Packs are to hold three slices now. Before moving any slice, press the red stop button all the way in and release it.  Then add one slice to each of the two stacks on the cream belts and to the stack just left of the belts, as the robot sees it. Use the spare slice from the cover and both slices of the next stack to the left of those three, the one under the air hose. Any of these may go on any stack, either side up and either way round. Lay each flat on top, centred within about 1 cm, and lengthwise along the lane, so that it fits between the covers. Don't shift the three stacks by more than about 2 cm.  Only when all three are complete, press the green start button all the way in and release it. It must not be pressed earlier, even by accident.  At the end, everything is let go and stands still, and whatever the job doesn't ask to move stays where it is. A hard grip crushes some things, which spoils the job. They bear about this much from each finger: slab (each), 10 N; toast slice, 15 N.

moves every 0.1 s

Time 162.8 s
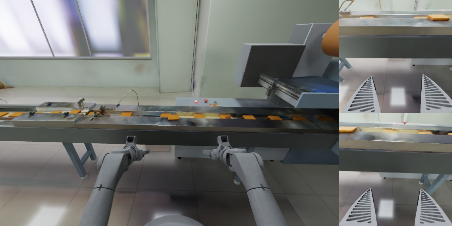C530 R568659408505565576600497495119e550599263 L448659410501565576600499500119e436599264 E500530

R496489501501499500475 L500500500500500500479 B500500501 E503499
R492478502503498501475 L500500500500500500479
R489473502503497501461 L500500500500500500491
R488475501503496501475
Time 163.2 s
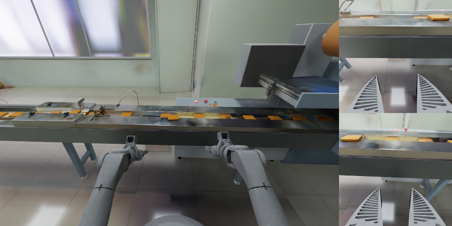C530 R565650409503562579600498498070e551599262 L448659410501565576600499500097e436599264 E500530

R488474502503496501461
R488473503503496501476
R485472510503496501462
R483470518503497501476
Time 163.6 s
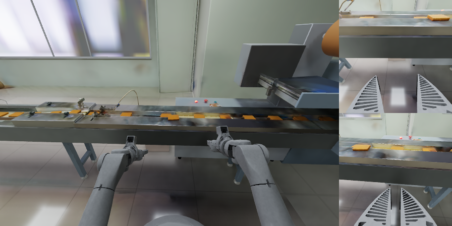C530 R561640412498558581600500502016e551598264 L448659410501565576600499500097e436599264 E500530

R480473531503498501483
R478478540
R480484544
R483485546501499500505
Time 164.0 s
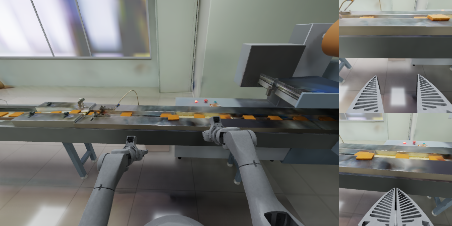C530 R554634426496558582600501504000e549594276 L448659410501565576600499500097e436599264 E500530

R488488536501499500505
R492489526502500500505
R495493513501500499505
R497495506501500499505
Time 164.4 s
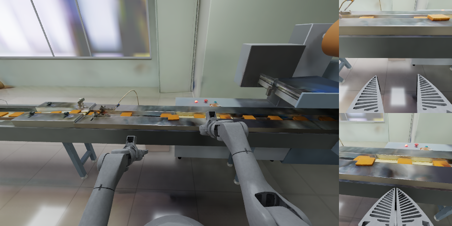C530 R551632434496557582600500504000e548590284 L448659410501565576600499500097e436599264 E500530

R499497502501500500505
R499499501500500500505
R499499501500500500505
R499499500500500500505
R500499500500500500505
R500500500500500500505
R500500500500500500505 L498498499e499500498
R500500500500500500505 L493494495501498499500e495501493
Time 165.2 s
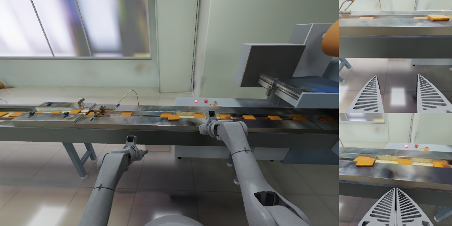C530 R551631434496557582600500504000e547590284 L448658410501564577600499500097e435599264 E500530

R500500500500500500505 L486488488501496499500e490501486
R500500500500500500505 L481485479501495499500e485501479
R500500500500500500505 L482481472501495499500e481500474
R500500500500500500505 L485478465501496499500e478499470
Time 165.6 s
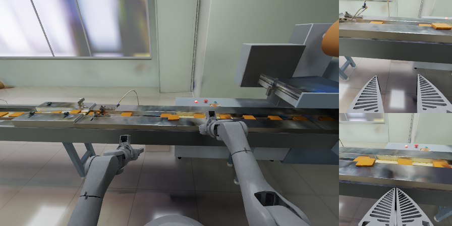C530 R551631434496557582600500504000e547590284 L442650403497562578600496507097e429599256 E500530

R500500500500500500505 L491475460e476497468
R500500500500500500505 L499473455e475494467
R500500500500500500505 L508473452499502501500e475492468
R500500500500500500505 L515474450498505502500e476490469
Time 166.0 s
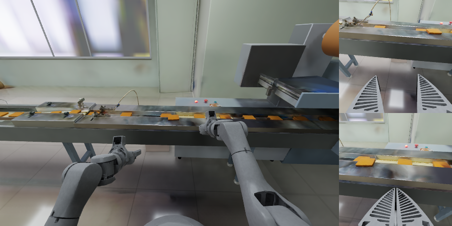C530 R551631434496557582600500504000e547590284 L444638387498562578600495506097e420596245 E500530

R500499500500500500505 L519476450498507503500e478489472
R500499500500500500505 L522479453498507503500e481489475
R500500500500500500505 L521483458498507503500e484490479
R500500500500500500505 L517487467499506503500e488492484
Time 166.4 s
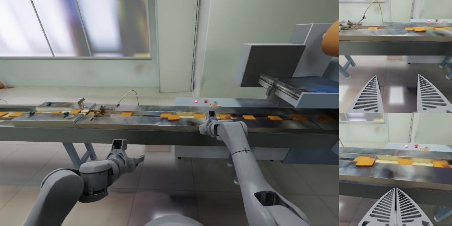C530 R551631434496557582600500504000e547590284 L452629370503563577600498497097e413593237 E500530

R500500500500500500505 L510493478499504502500e492494489
R500500500500500500505 L506499489e496497495
R500500500500500500505 L502501496
R500500500500500500505 L501501498
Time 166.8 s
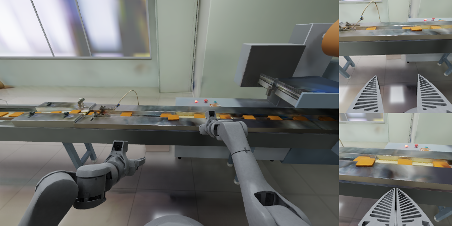C530 R551631434496557582600500504000e547590284 L453628367504564577600500495097e411592235 E500530

R500500500500500500505 L501501498
R500500500500500500505 L501501498
R500500500500500500505 L501501498
R500500500500500500505
R500500500500500500505
R500499500500500500505
R500499500500500500505
R500500500500500500505 B505497501
R500500500500500500505 B509495501
R500500500500500500505 B513492502
R500500500500500500505 B517490502
R500500500500500500505 B519489502
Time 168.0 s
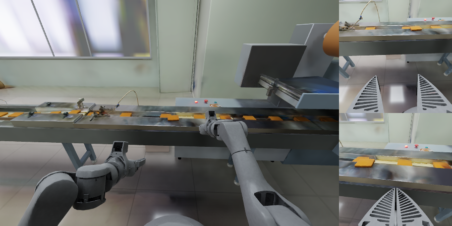C530 R551631435496557582600500504000e548590285 L454628367504564577600500495097e411592235 E500530

R500500500500500500505 B519489502
R500500500500500500505 B520489502
R500500500500500500505 B520489502
R500500500500500500505 B520488502
